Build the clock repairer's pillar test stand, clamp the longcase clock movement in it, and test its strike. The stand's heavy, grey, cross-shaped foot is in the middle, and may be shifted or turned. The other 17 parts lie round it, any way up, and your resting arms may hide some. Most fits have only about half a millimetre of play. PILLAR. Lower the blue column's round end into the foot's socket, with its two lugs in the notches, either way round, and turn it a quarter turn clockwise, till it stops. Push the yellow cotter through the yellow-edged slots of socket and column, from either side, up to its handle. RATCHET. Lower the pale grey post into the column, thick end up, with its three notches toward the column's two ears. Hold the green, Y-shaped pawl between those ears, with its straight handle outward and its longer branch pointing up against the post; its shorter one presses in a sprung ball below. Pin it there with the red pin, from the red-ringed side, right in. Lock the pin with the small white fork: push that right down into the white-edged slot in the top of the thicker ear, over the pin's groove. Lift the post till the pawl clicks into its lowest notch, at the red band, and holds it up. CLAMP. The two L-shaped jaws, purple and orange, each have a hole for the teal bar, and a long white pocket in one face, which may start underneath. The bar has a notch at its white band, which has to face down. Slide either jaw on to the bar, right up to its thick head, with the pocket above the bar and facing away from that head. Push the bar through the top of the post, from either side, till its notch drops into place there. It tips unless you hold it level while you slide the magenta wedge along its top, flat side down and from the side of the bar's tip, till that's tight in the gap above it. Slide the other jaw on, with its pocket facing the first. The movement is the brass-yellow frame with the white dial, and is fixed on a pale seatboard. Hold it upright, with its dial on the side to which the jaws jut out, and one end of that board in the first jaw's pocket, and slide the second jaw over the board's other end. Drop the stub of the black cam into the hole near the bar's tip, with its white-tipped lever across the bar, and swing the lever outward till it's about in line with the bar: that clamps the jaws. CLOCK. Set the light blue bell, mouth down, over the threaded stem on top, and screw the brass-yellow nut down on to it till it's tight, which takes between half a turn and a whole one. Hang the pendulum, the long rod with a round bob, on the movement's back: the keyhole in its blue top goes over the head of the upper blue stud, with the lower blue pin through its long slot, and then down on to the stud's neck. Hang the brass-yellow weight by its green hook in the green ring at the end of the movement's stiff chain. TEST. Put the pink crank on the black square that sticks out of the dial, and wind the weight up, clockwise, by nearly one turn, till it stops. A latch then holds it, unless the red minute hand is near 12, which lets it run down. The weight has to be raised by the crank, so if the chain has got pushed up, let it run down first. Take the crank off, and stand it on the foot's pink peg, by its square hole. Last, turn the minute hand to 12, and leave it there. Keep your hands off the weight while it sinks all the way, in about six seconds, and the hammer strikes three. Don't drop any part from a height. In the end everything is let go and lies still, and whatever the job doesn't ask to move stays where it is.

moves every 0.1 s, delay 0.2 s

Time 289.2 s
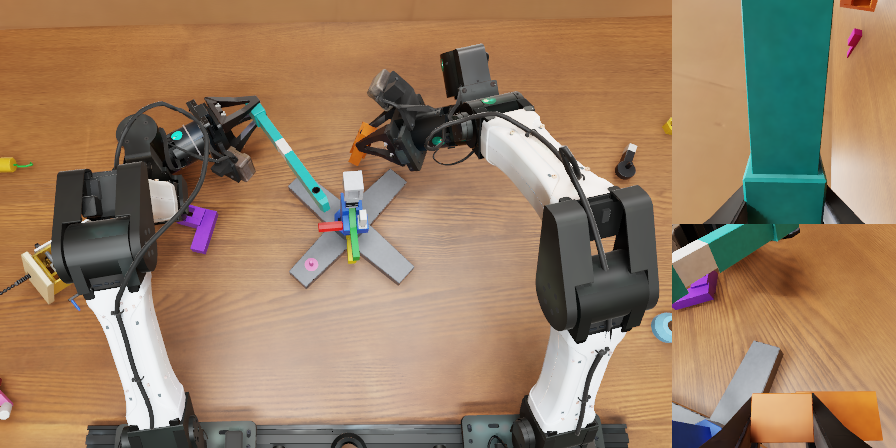C570 R509695355417554513532528590023 L470696371585497553514597482030

R516484490484511511490 L514459493508499501490
R516483490484511511490 L517464496507499501490
R518482489482511513490 L526470506508499501490
R520481487481511514490 L531475516509499501490
R516485489484509512490 L526484519508498501490
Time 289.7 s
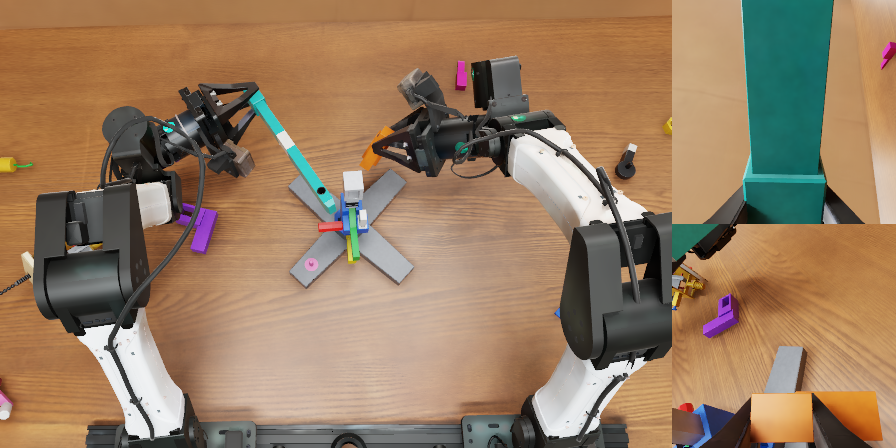C570 R515688351413546516540547579023 L473678366585494552513599491030

R517484489483509512490 L524488528509497500490
R518483488481509514490 L525496535508497500490
R515487491484507511490 L520504530505497500490
R515485491482507512490 L519515528502497500490
R516485490481507514490 L518517529502497500490
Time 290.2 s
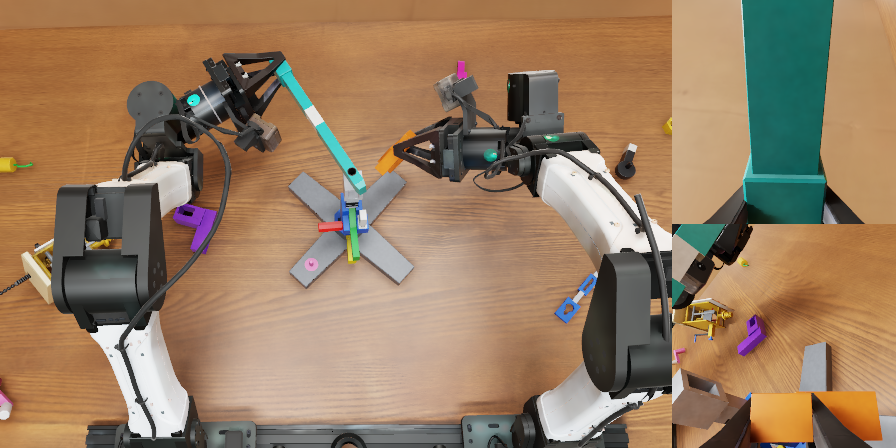C570 R522682346409537521541565563023 L483669373585488551512599503030

R519483490478508516490 L521517533503498499490
R519481491476508517490 L523518533503498499490
R516481492475507517490 L522520533502498499490
R513483494475505517490 L520520531502498500490
R509489496479503513490 L515518524
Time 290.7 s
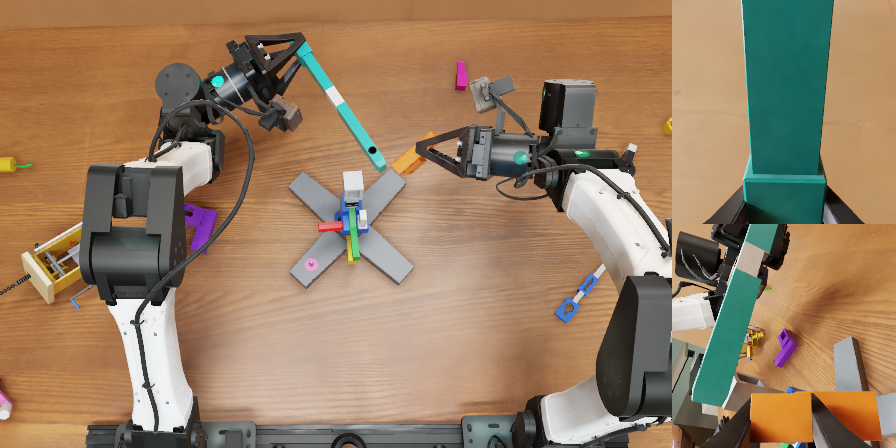C570 R529675343407527524535583544023 L489671383585485551513599508030

R506493498481502512490 L513518520
R505494500483502510490 L513517519501498500490
R505495500483502509490 L514518519
R505495501485502508490 L514519517501498500490
R504497501489502506490 L512518514
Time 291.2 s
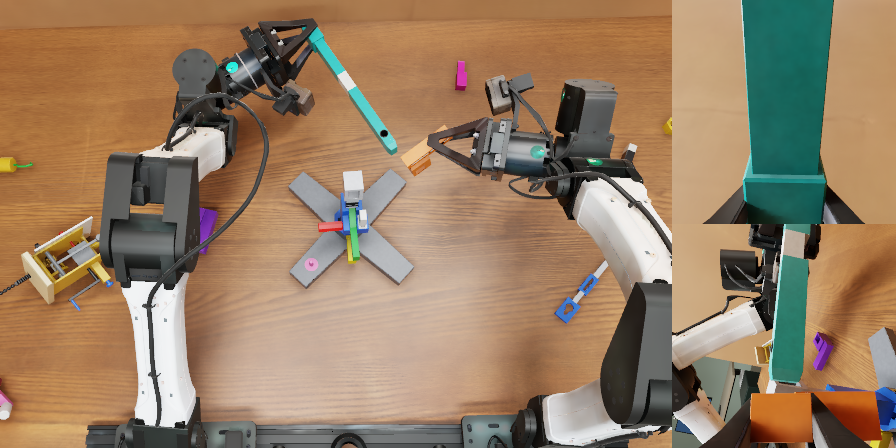C570 R531670343404518524524594526023 L493673390585484551513599510030

R502499502491501504490 L509516510
R500501504492501503490 L508515508
R499501507494500503490 L508514507
R497502508494500502490 L507514507
R496504508494500502490 L508515506
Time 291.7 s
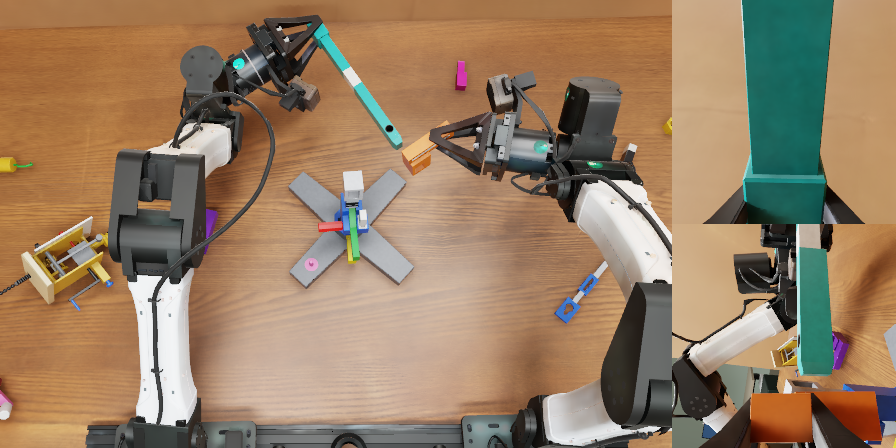C570 R531668343404514524519596518023 L494674393584483551513598512030

R498504508495500501490 L508515506
R498506507495500501490 L507514505
R498507506495500501490 L503508503
R498507506496500501490 L500501502
R498508506496500500490 L499498501
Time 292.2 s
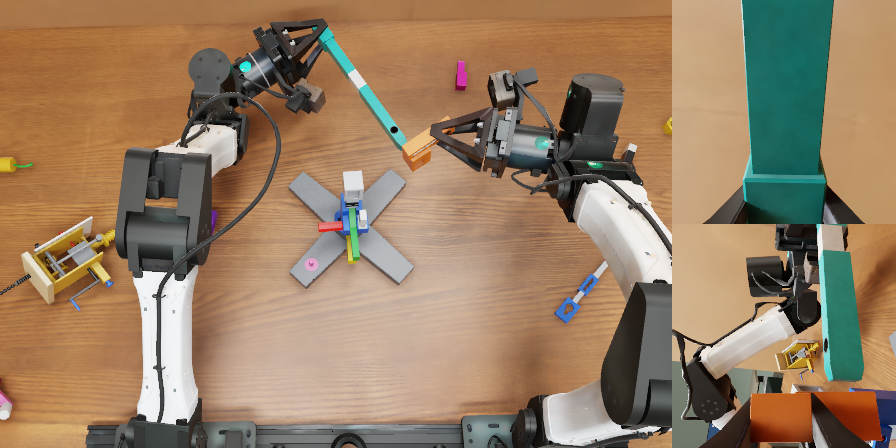C570 R532667344404513525518597517023 L496678394584484552512599511030

R498509505495500500490
R499508505496500500490
R500503505
R500499504
R500497503
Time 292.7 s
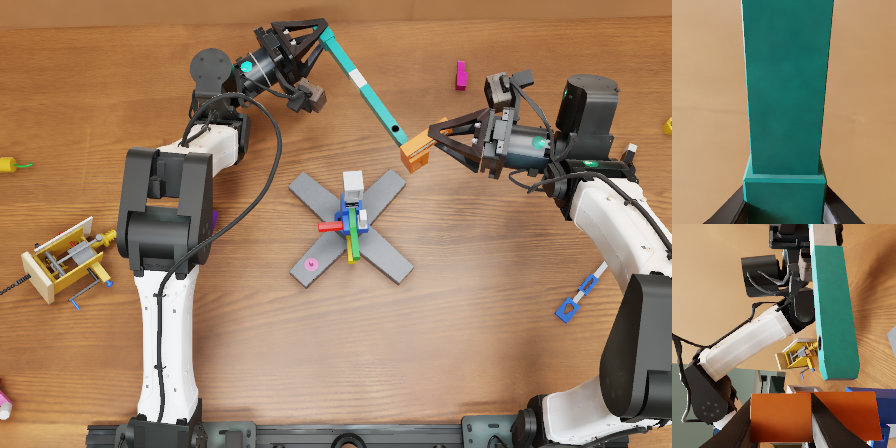C570 R531669345404514524517598513023 L496678394584484552512599511030

R500498502
hold
hold
hold
hold
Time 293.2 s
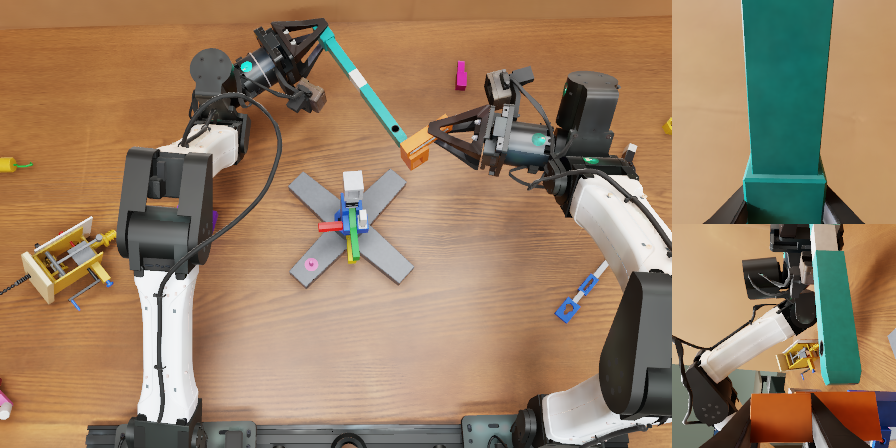C570 R531669346404514524517598513023 L496678394584484552512599511030

hold
R500501500500499501490
R499501501
R499501502
R499499502501498501490
R499498502502498501490
R499498500502498501490
R499498498
R499497498502498501490
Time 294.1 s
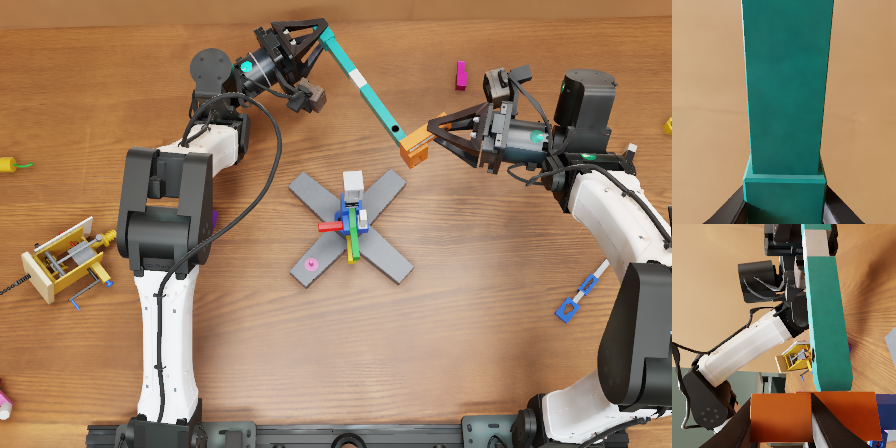C570 R531670347404514524517598511023 L496678394584484552512599511030

R499497497502498501490
R499497497502498501490
R499498498
R500498498
R500499499
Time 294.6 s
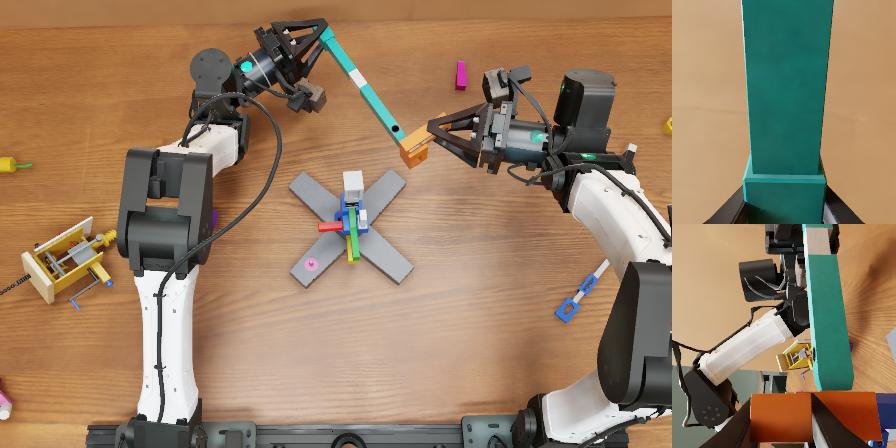C570 R531670347404514523517598512023 L496678394584484552512599511030

hold
hold
hold
R500500502
R500501504
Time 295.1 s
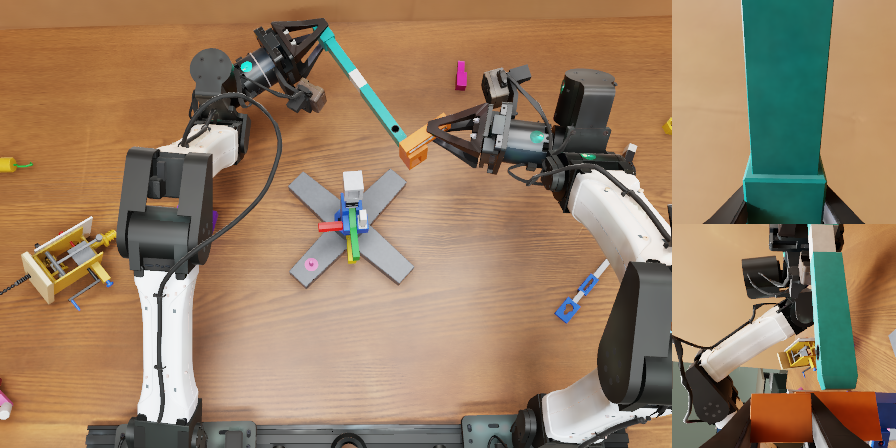C570 R531670347403513522516598513023 L496678394584484552512599511030

R499501505
R498501505
R497500505
R497500506
R497500506
R498501506
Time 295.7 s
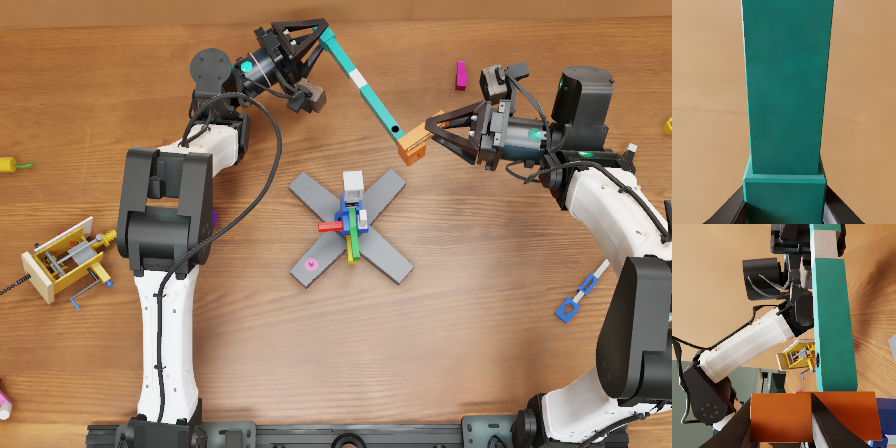C570 R530670348403512522516598515023 L496678394584484552512599511030

R499501505497502500490
R500501504497502500490
R500501503497502500490
R500501503
R500502503
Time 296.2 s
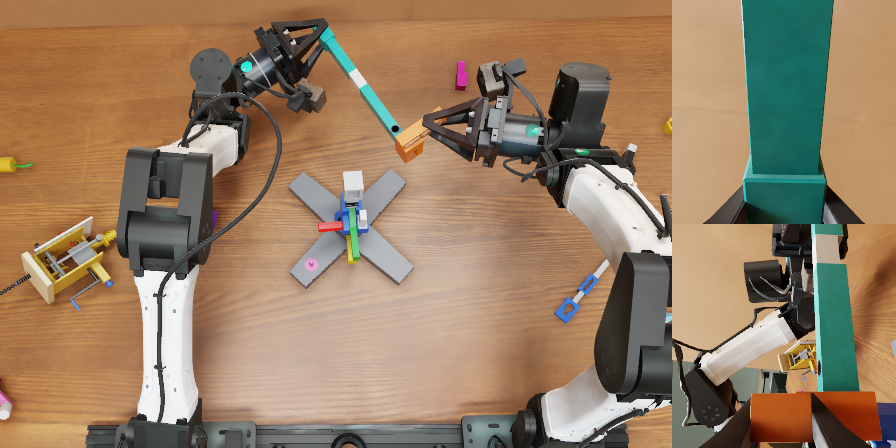C570 R529669349403512522515598515023 L496678394584484552513599511030

R500502502
R500502502
R500502501
R501502501
hold
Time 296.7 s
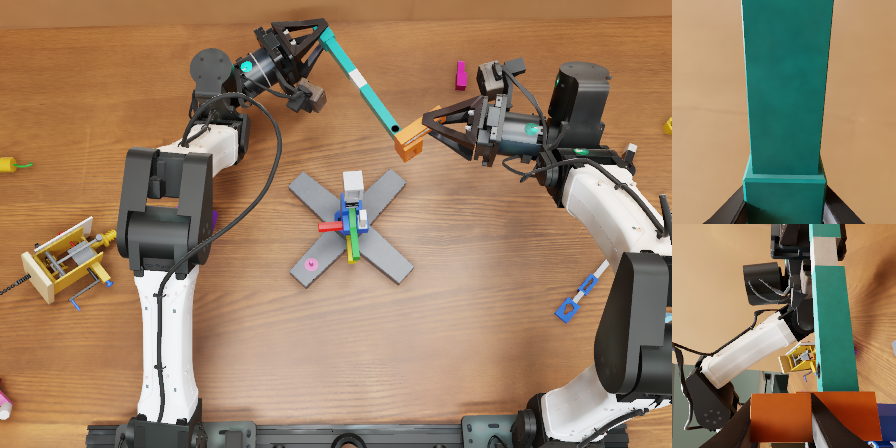C570 R529669349403512522515598513023 L496678394584484552513599511030

hold
R498500504
R496499507
R496499506
R496498507
R496498507
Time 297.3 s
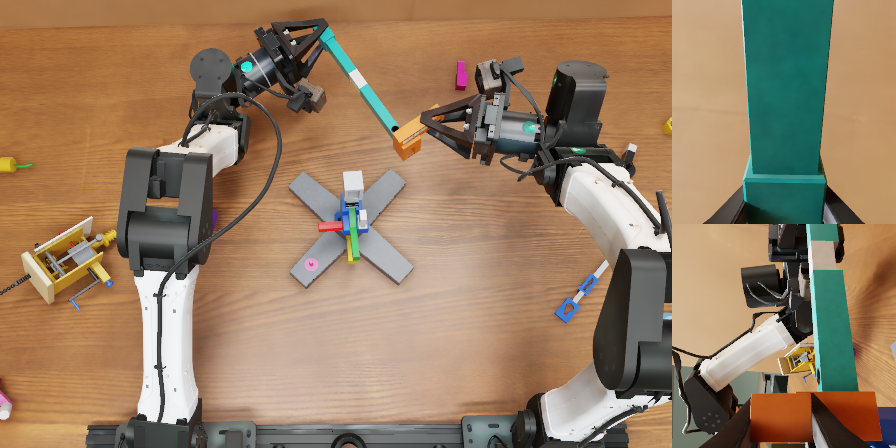C570 R529670350403512523516598513023 L496678394584484552512599512030

R496498507
R495497507
R495497508
R495497508
R497498505
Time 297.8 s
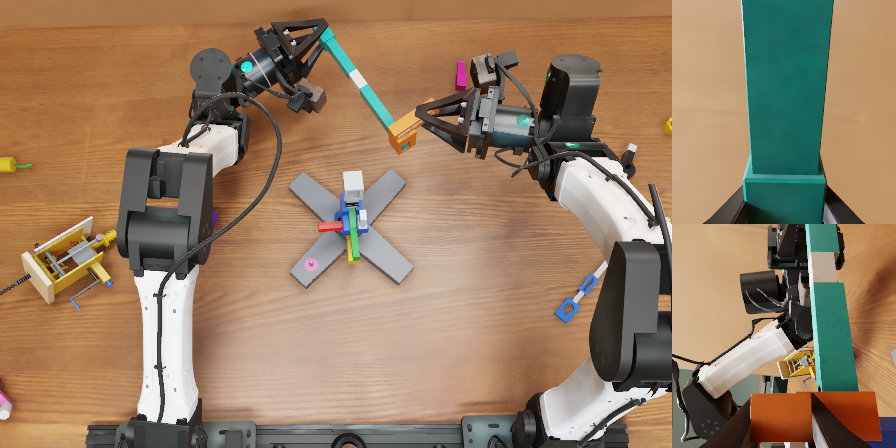C570 R527670353403513523516598513023 L496678394584484552512599512030

R498498503
R499498502
R499498502
R499498502
R499498502
R499498501
hold
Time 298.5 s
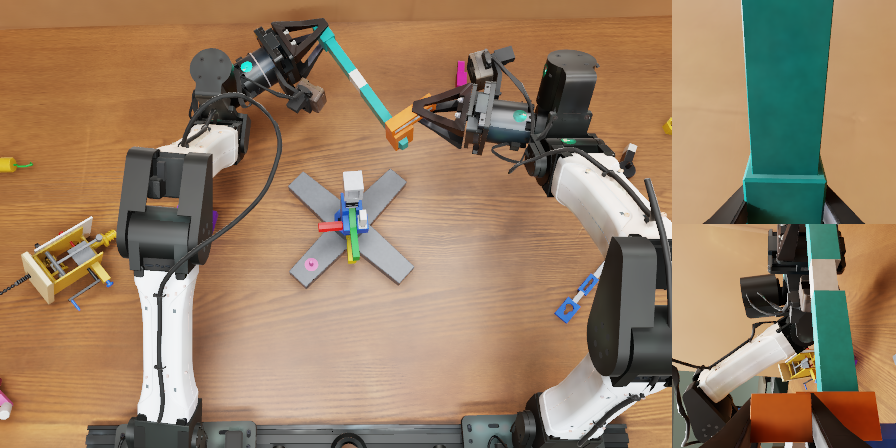C570 R526670354403513523516598512023 L496678394584484552512599511030

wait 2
R500500500
R500501500
R500501500500500500514
R500501500500500500512
R500501500500500500510
hold
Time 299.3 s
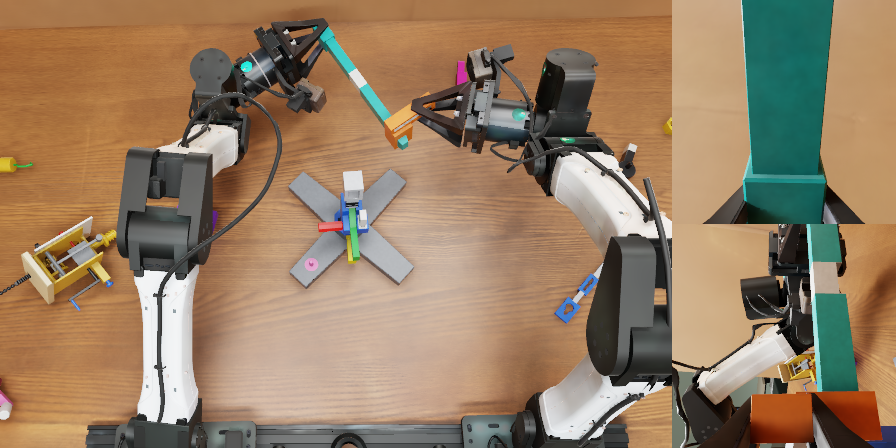C570 R526669355403513523516598513029 L496678394584484552512599511030

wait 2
R508500498
R516499497
R525497493500501498491
R533493491503502497491
R525490489508505491495
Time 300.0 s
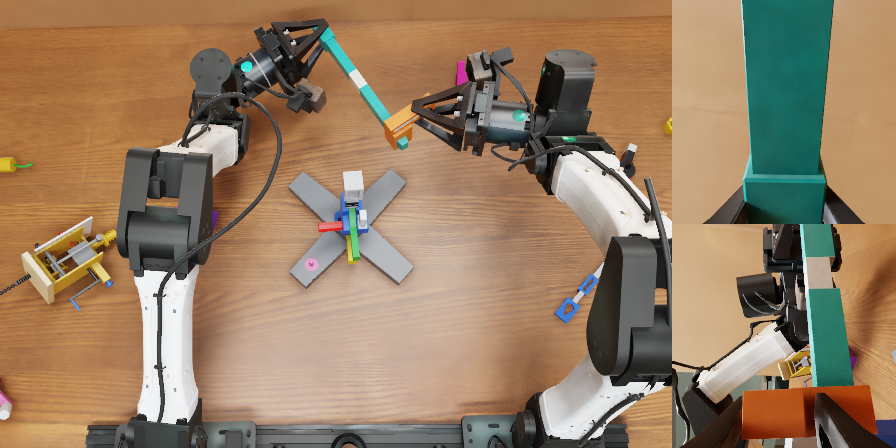C570 R527670354403514522516598508032 L496678394584484552512599512030

R514490487511508485500 L499499501497500498490
R502489484512510480500 L498499501497500498490
R495491481509512477500 L498499502
R489499477505513476500 L498499502
R488508478502513476500 L498499502
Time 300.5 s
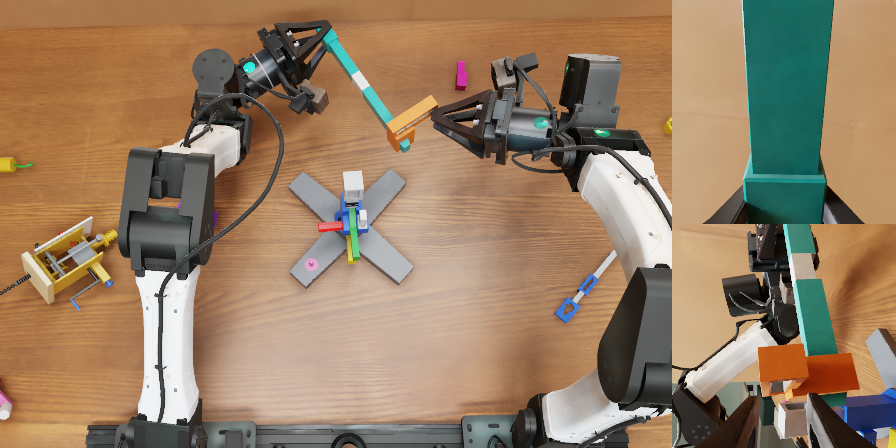C570 R532668349408527529530595508026 L498678394585484551513599510030

R496512485500511482500 L498499501
R501517489498513482500 L498499501
R502519489498513483500 L498499501
R502516488498511486500
R505514493498508491500
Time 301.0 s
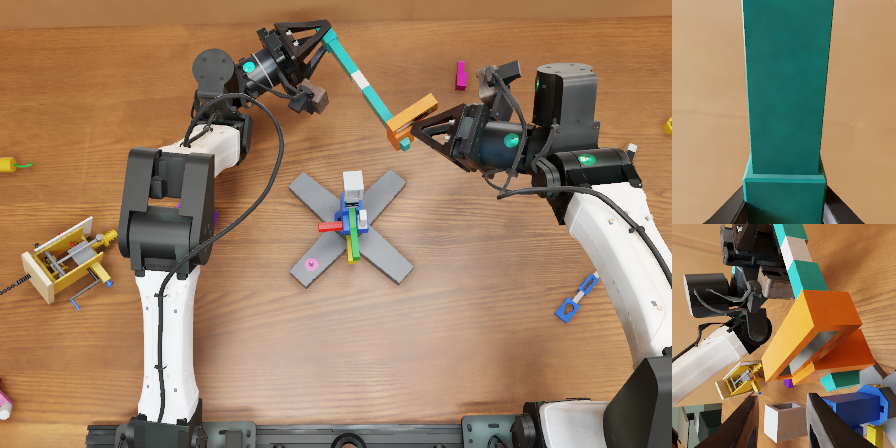C570 R526667344421547540554584508026 L497678394584484551513599510030

R507515497498506494500
R505516497497503497500
R503516497497502498500
R501517498497501499500
R501520498497501499500
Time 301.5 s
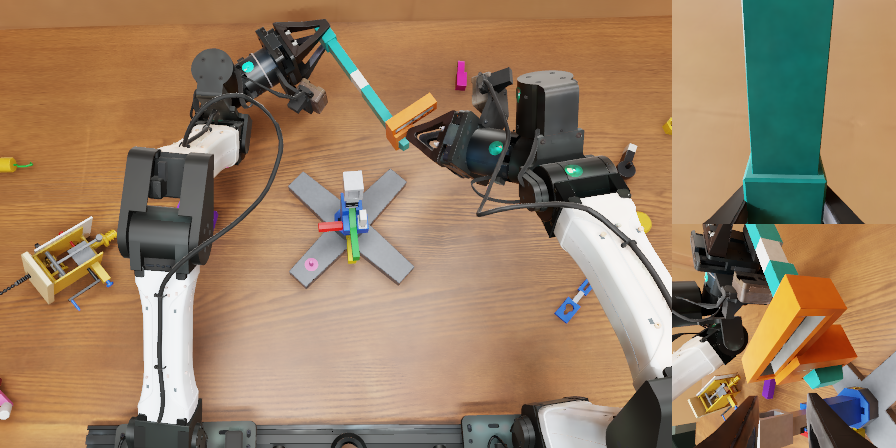C570 R526669344429553546562578505026 L497678394584484551513599510030

R501520496496501499500
R501518494495501499500
R501515494496500499500
R501514494496500499500
R502514494496500499500
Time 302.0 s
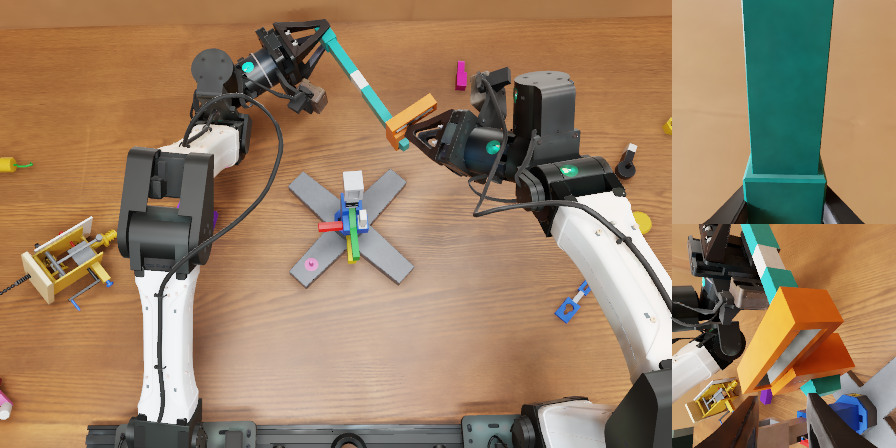C570 R526671345429553547562578505026 L497678394584484551513599511030

R502513494497500499500
R502511495497500499500
R501506496
R501502498
R501502498
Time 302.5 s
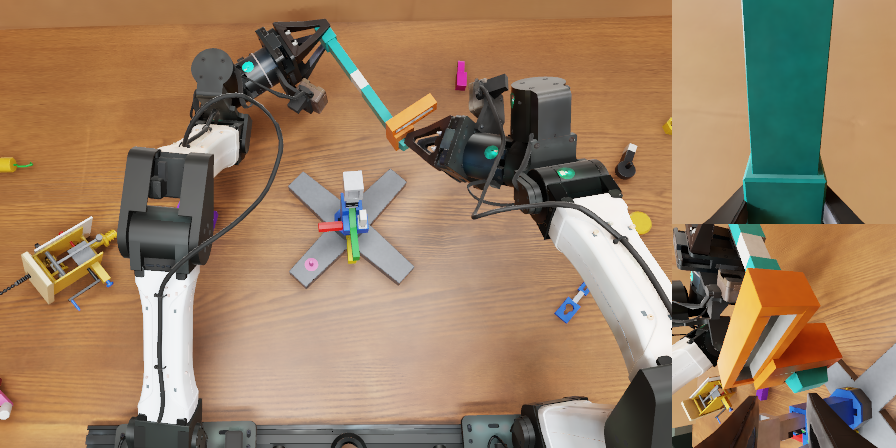C570 R526673344430554546562578503026 L497678394584484551513599511030

hold
hold
hold
hold
hold
hold
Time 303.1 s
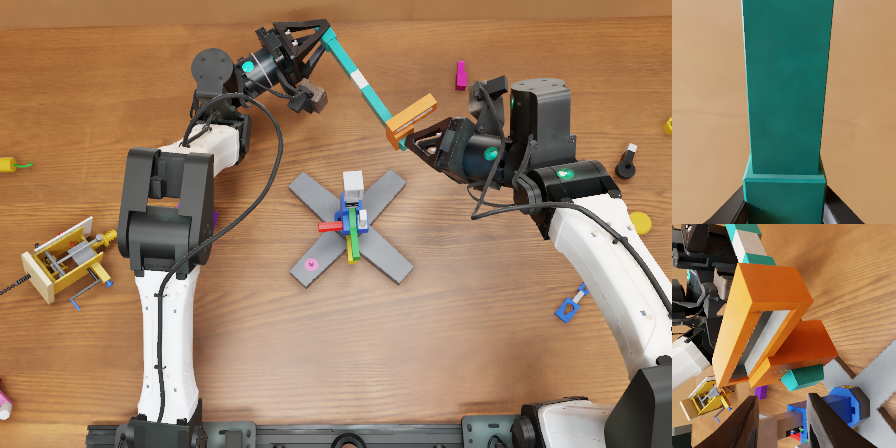C570 R526674344430555545563578502026 L497678394584484551513599511030

R497500505501501500481
R494501510501501500481
R488501520500501500493
R482500529
R479492537
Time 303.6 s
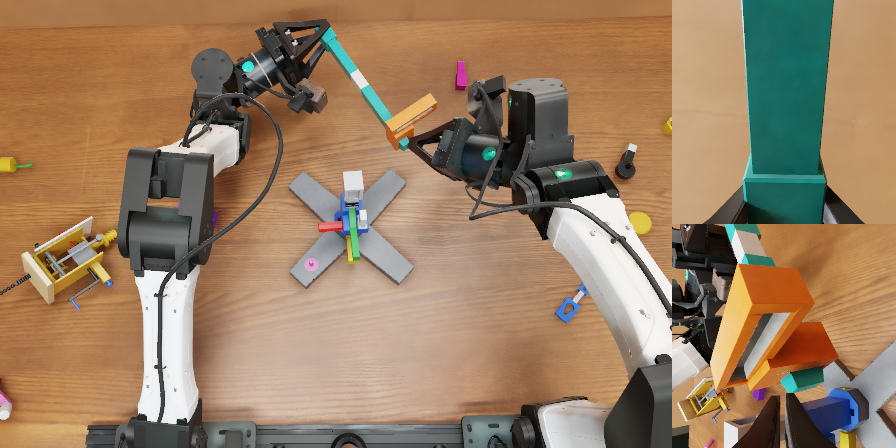C570 R525675344430556545563577502004 L497678394584484551513599511030

R477488540503501502500 L505501497
R476488540503501502500 L515501493498505499490
R473489540503500502500 L524501488498508499490
R472492539 L525502487498509499490
R476493540 L509501494499504500490
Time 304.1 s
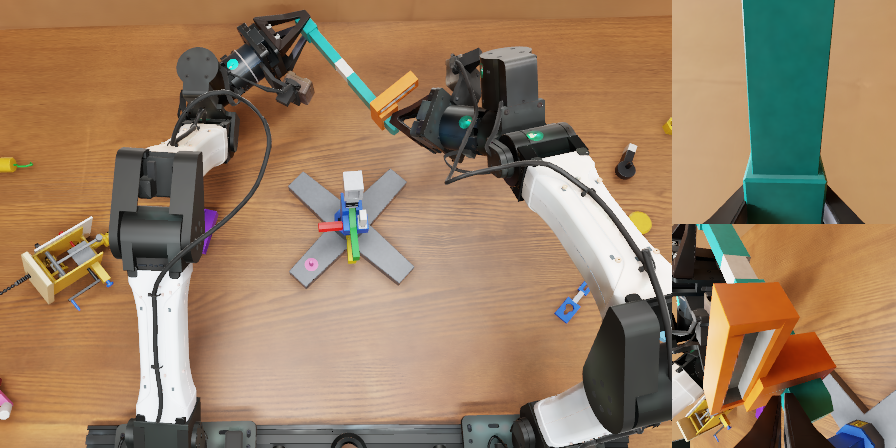C570 R518676356430556544563577501003 L491678397580483558512598513030

R477494540 L498500498
R480495538501503500500 L492500502
R487496528501503500500 L491499504501497500490
R489496525501503500500 L491499505501496500490
R489496524 L491499506501496500490
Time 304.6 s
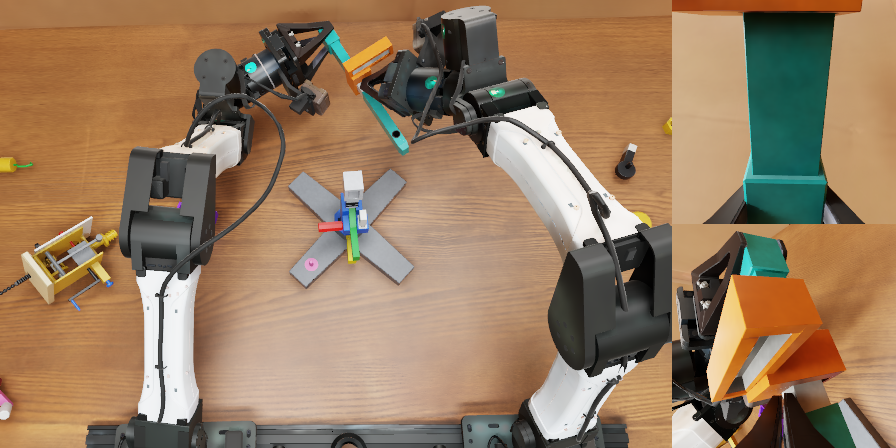C570 R509675369429555544563578503003 L498678393585484549513599509030

R488496524 L491499506501496500490
R489496521 L493499505501496500490
R492496515 L494499504501497500490
R493496514 L495499503
R493497513 L496500502
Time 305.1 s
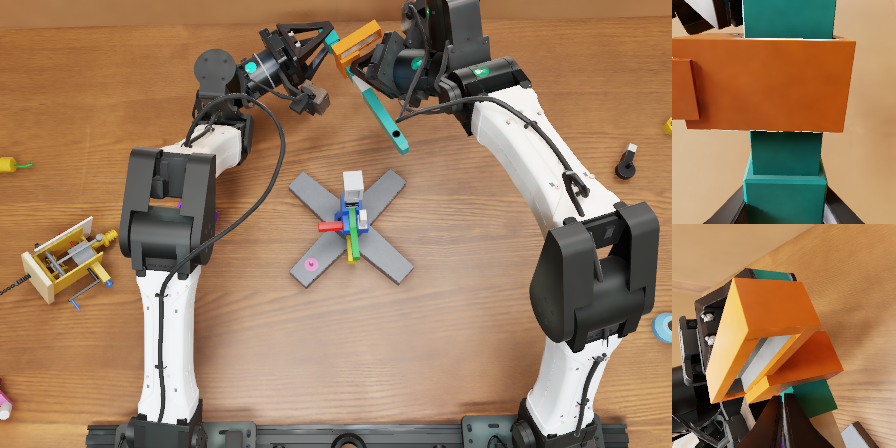C570 R505675375430556545563577503003 L498678393585484550513599510030

R492497514 L497500502
R494497512
R494497512
R493497513
R493497513
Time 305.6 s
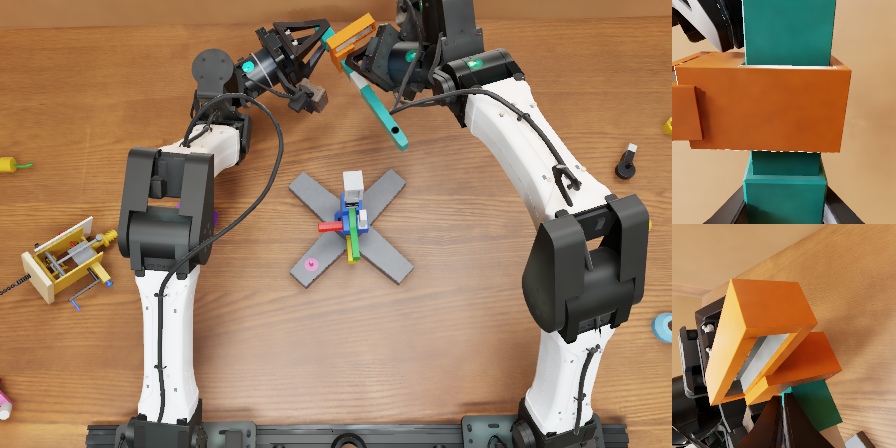C570 R504675378430556545563577503003 L497678394584483552513599510030

R494497510
R495497508
R496497507
R496497507
R496497507
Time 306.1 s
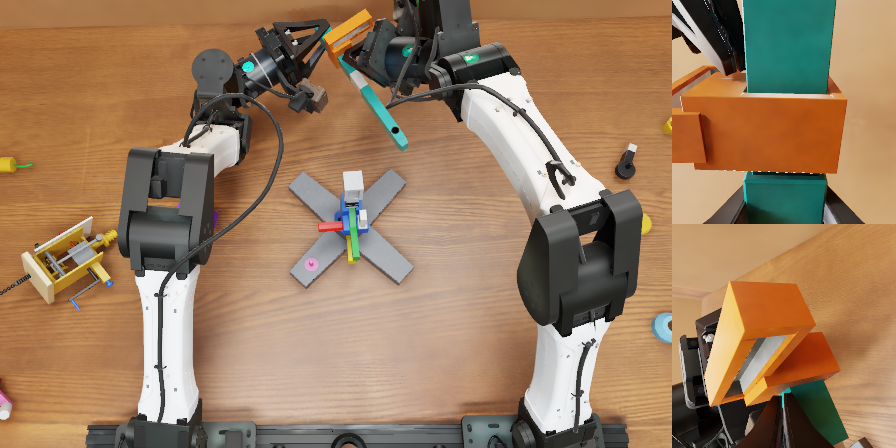C570 R503675380430556545563577503003 L497678394584483552513599510030

R496497506
R497497505
R498497503
R499498502
R500498501
L502500499
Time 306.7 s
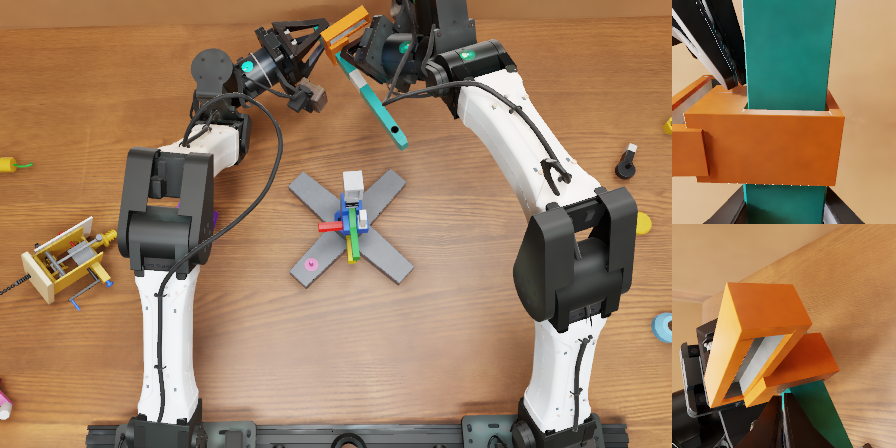C570 R502674381431556546563578502003 L497678394584483552513599511030

L502500499
L502501499
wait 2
R509492494
R518486488
R526486486501501498540 L501501501499506503490
R533485484502502495540 L503501502497511506490
R540500496502505490526 L505499503498514507490
R541517508503506486508 L504500502500515506490
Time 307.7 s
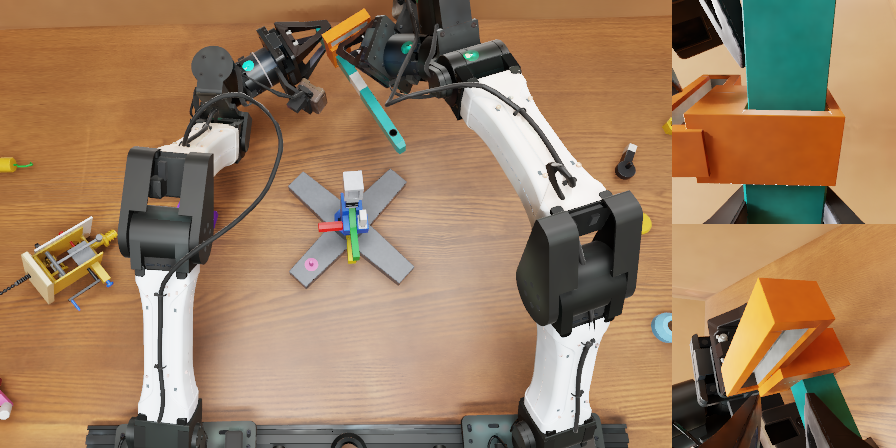C570 R503672379430555545563578502033 L498679394586486549512599508030

R537525512503506484500 L503509500499515506490
R537531514502506483500 L504518499497516506490
R538538516501506481500 L505518498497517506490
R539539517500506481500 L504515498498516505490
R541535517501505481500 L503512496499516504490
